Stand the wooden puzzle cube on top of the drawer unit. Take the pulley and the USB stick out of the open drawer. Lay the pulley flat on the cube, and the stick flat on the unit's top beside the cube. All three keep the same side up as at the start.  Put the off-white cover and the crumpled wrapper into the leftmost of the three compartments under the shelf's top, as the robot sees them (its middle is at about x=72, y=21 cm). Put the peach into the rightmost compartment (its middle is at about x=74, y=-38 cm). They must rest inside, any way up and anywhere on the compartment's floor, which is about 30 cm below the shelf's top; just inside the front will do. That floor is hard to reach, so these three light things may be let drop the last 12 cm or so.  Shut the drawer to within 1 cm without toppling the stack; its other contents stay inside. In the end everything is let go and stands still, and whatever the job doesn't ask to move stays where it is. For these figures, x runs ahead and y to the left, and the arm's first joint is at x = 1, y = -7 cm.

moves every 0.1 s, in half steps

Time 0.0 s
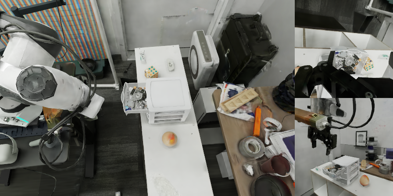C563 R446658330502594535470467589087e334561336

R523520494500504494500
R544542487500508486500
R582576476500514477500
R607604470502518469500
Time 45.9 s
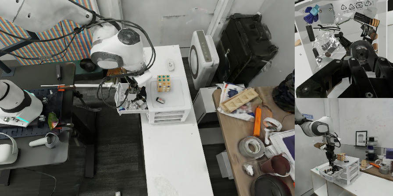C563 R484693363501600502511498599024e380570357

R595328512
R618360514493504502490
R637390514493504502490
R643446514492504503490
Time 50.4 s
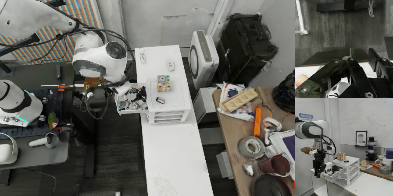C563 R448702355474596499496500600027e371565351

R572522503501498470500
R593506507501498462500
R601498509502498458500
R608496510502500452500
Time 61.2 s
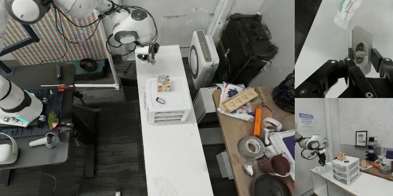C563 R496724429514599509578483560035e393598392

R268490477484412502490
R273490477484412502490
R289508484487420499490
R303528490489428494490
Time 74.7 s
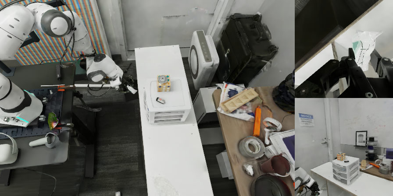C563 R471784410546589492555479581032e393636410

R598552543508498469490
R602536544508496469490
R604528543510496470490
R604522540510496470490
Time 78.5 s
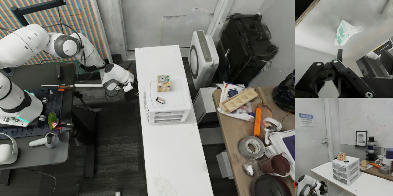C563 R494795417564577499547462580066e391666407

R382444483492504526500
R374434477490504530500
R375418473490500533522
R375406468491500535522
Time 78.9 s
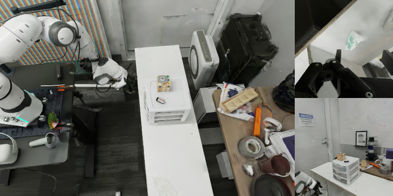C563 R479788418554584497550470581074e392647410

R381384462492496540518
R386364459493494544509
R399354457493494544500
R410348457496494544500
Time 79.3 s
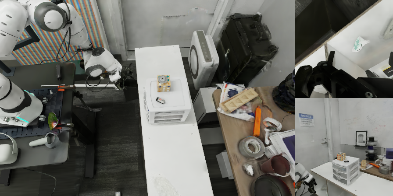C563 R465772416538592497550482584088e392622408

R423370461498496537500
R435394464499498530500
R454434467497500520500
R471468469497502511500
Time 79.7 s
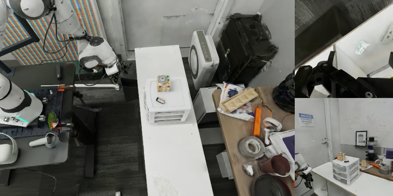C563 R457756415526597499549488586088e389601400

R487492473496504507500
R497504475496506504500
R503506477496506501500
R508504480497506500500
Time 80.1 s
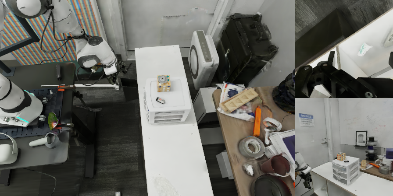C563 R454755414524597498549490587088e388599399

R510502481497506500500
R510502487497506500500
R507502493
R504502501
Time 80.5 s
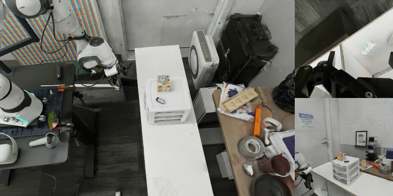C563 R455755411523597496550491586088e388599399

R502502507
R503504508
R503504506
R504504501
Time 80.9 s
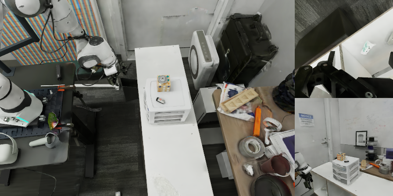C563 R455755412524597496551491586088e387599400

R506504500
R504504499
R503504500
hold
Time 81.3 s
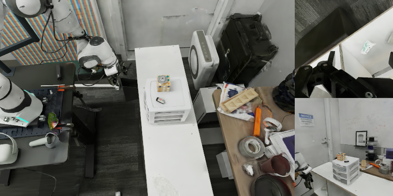C563 R456756412524597496551491586088e387600400

hold
hold
hold
hold
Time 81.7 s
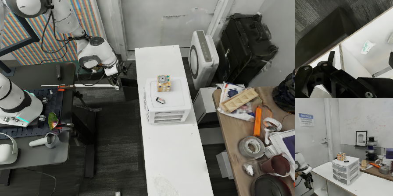C563 R456756412524597496551491586088e387600400

hold
hold
hold
hold
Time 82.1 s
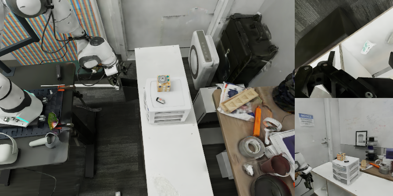C563 R456756412524597496551491586088e387600400

hold
hold
hold
hold
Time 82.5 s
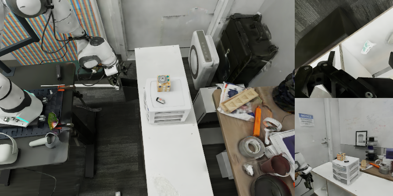C563 R456756412524597496551491586088e387600400

done
